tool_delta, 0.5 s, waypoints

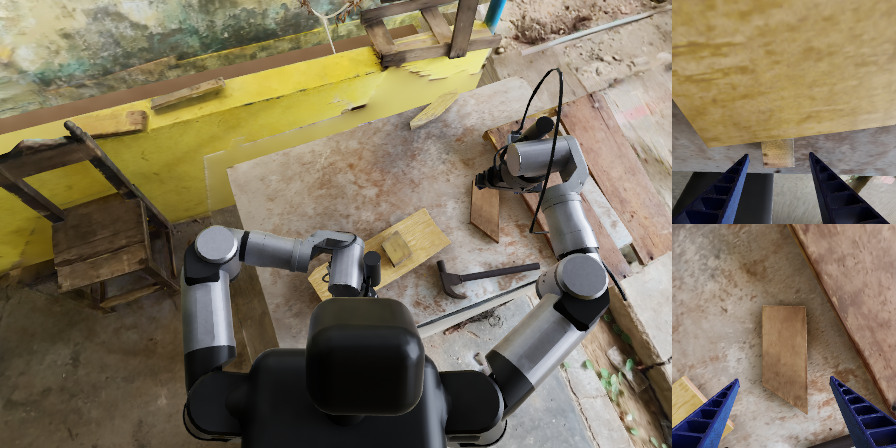R 416 1009 505, 4 96 29, 99 0 -14, 91. L 36 1111 185, 7 98 -18, 91 1 41, 60. Camera 1140, -1 93 37, 100 1 0

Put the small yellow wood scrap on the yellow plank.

R500500500500500500501 L502499513499500500458
